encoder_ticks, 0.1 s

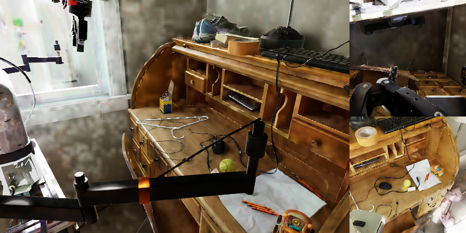R joints -1 -43 0 -134 6 81 8, 271 22 624, -19 9 -98, 16 98 6, 88. Camera 11 -854 751, 57 71 -41, 78 -62 0
2033,1558,2049,522,2115,2968,2138,88

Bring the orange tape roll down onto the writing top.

2026,1595,2029,523,2085,3050,2115,88
